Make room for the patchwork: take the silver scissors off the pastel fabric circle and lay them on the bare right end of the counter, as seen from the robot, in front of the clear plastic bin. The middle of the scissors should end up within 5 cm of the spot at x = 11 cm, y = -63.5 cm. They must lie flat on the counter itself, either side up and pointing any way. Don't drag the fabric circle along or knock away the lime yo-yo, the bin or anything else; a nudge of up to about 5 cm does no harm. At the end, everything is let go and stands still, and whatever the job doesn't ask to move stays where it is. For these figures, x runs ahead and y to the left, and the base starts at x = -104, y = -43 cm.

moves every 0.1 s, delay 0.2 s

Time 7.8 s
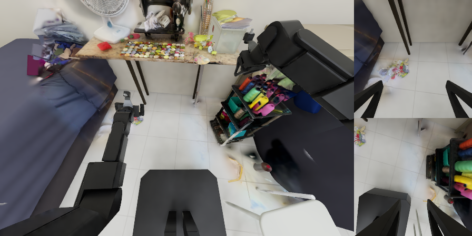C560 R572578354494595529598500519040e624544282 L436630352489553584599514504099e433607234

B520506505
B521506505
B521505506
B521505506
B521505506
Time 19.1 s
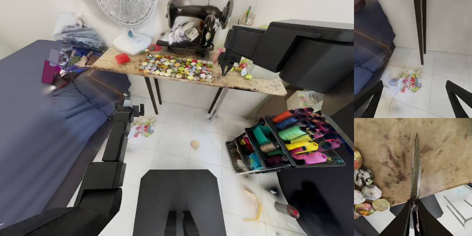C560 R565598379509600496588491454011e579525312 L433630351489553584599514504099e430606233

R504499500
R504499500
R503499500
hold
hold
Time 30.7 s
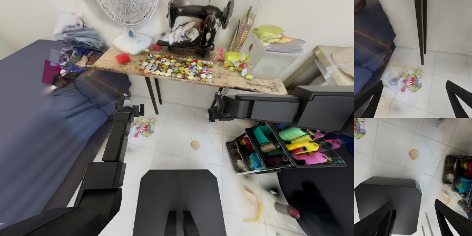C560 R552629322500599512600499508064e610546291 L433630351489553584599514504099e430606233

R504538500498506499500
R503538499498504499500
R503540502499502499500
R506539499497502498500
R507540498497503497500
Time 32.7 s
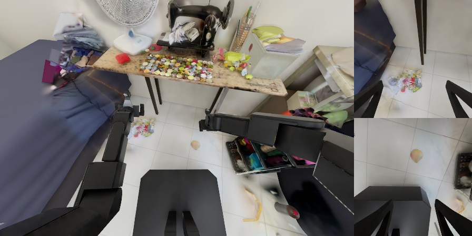C560 R548669327499599511600501501064e594572287 L433630351489553584599514504099e430606233

R506507494
R506507494
R505507494
R505506495
R503503498
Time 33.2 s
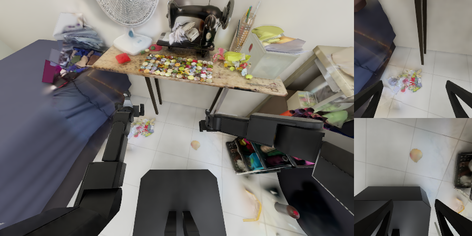C560 R549670327500599510600500501064e593572287 L433630351489553584599514504099e430606233

hold
hold
hold
R500512502
R500523503
R503534502498501499500
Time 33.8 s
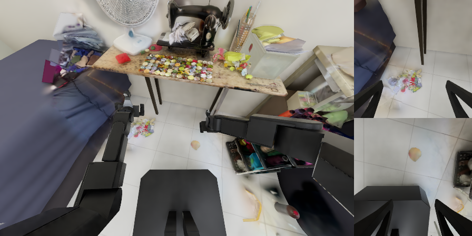C560 R550672326500599510600500501064e592574286 L433630351489553584599514504099e430606233

R506537503498502498500
R510533505499503497500
R510533505498502498500
R511535505498502498500
R512531504499503496500
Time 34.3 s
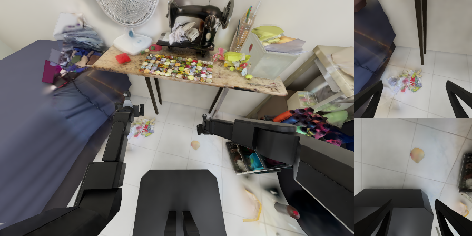C560 R548687328498600509600502503064e580580287 L433630351489553584599514504099e430606233

R513519503498504496500
R515520502499503497500
R515514506500503497500e462507502
R509515504e468510501 L501499502
R507513502500503497500 L500505500
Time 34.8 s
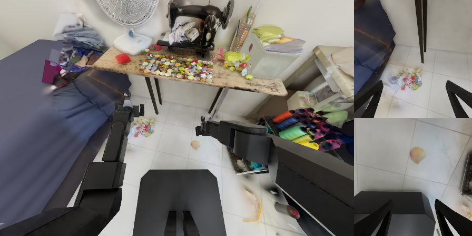C560 R549698330498600507600501502065e563584287 L433630350489555583599514504099e430607233

R504511501 L500502500
R509511500
R508510500
R507508502
R507509501 L498500501
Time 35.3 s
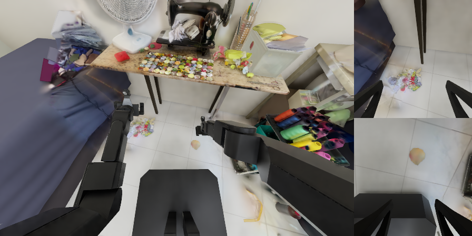C559 R549699331499600507600501503065e556584288 L433626348487554583599514506099e432606231

R506509502 L498500501
R507509502 L498499501
R506507504499501499500 L498498501
R506507504 L499498501
R506507506
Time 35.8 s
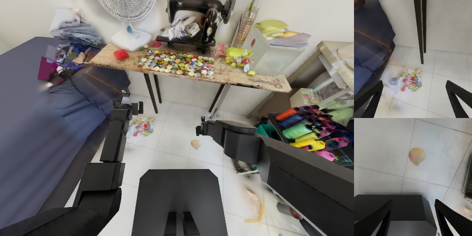C559 R548699329499600507600500501065e554584286 L433624348489554583599515504099e429606231

R506510502
R506508504e482508503
R503507504e482506503
R504504507
R500504509
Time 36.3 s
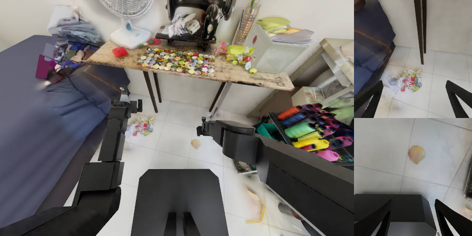C559 R550699330500600505600500501065e552584288 L432619350489554584599514504099e428605234

R500505509
R500506509
R500507508
R500505508
R500504509
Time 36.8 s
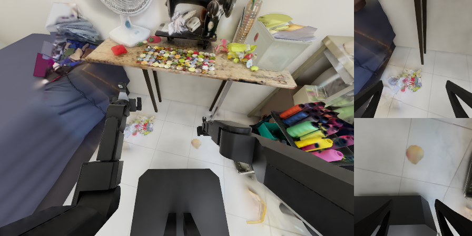C560 R551700329501600505600499500065e551585286 L433617349489554584599514504099e428607233

R500504509
R500506508
R500507505e506508502
R500506506e508508503
R498506506 L500502500
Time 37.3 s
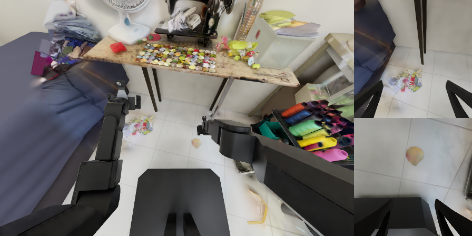C560 R552699328501600506600499499065e552584285 L434613348490553584599514503099e429606233

R501507506
R502508504
R502509503
R502508502
R501506504499500500500
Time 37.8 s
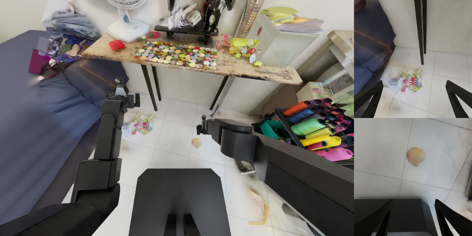C559 R555694332500600506600500500065e556580288 L437606350489554584599514503099e432602236

R500507503
R500509504
R500512501
R500513499e506513499 L501503500
R500512499e506513499 L500502500
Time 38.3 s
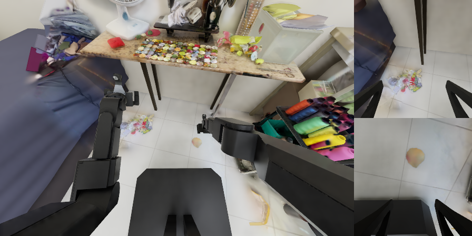C559 R550694334500600505600500501065e552580290 L433603351488554584599514504099e428603237

R499511499
R499512499
R498512499
R499510501
R499510501
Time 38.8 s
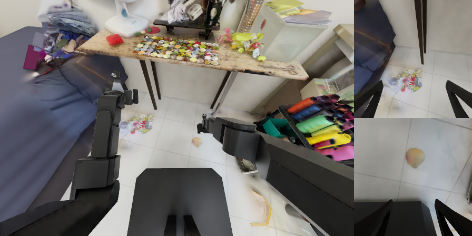C559 R556696337501600505600499500065e559583292 L437602353489554584599514504099e432605240

R499510502 L501502499e498510507
R499510502
R499510501
R499511501 L501502500
R498509503499500500500 L501502500
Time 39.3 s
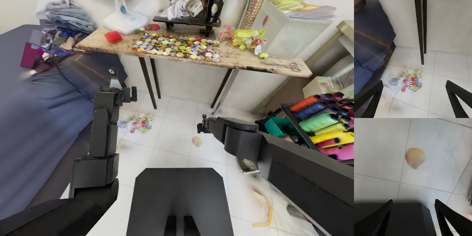C560 R552696330501600505600499500065e556583286 L433598347489553584599515504099e426605236

R499509503
R499509504 Le500510508
R498511501 L500503500
R498513499e499513499 L501503499
R499513499 L501502499
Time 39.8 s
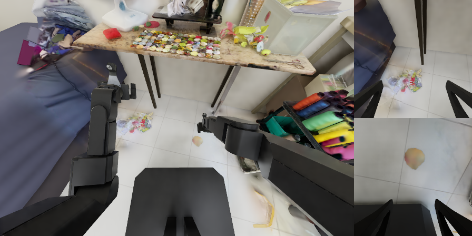C559 R556694337501600504600499500065e561582292 L438594353489553584599514504099e431603244

R501511499 L500502500
R498511500
R497511500
R497510500
R497508502
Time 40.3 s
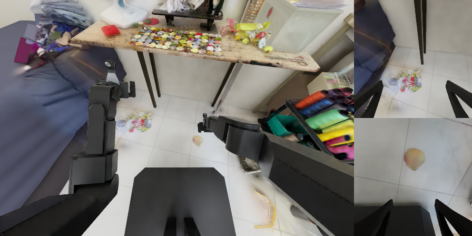C559 R552692333501600504600499501065e558579288 L433588348488554584599514504099e427601240

R497508502
R497509502 Le499508510
R497510501 Le499509509
R493512500499498503500e499513499
R498513499e494512499 L500503499
